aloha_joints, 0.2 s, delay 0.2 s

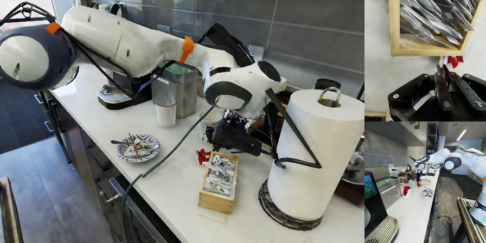R joints -8 56 -24 -60 41 100 -77, 713 -185 37, -1 38 -93, -66 70 29, 7. Camera 254 -579 520, 52 67 -53, 79 -61 1
[-0.135, 0.984, -0.413, -1.047, 0.711, 1.749, -1.351, 0.08]

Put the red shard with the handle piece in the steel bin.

[-0.123, 0.900, -0.417, -1.061, 0.691, 1.699, -1.319, 0.00]
